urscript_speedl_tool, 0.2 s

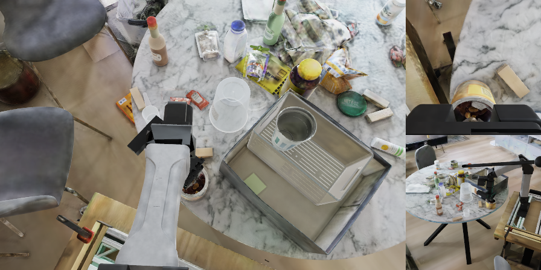R -24 676 133, -5 100 5, 63 -1 78, 12. Camera 749, 0 94 35, 100 0 0

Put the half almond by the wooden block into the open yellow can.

speedl(in_tool([-0.002, 0.002, 0.021, 0.00, 0.00, 0.00]), a=5)
rq_move(229)
